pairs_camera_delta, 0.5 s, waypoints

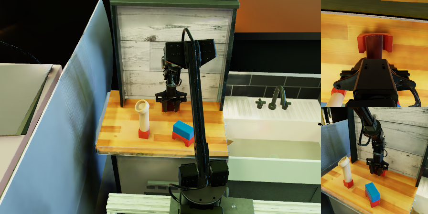R 33 1 1050, -1 77 64, 100 -2 3, 27. Camera 723, 0 -76 -65

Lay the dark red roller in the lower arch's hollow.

position x=+2 y=+3 z=+10 rotation rx=+0.5 ry=-0.5 rz=-0.5 grip=+21
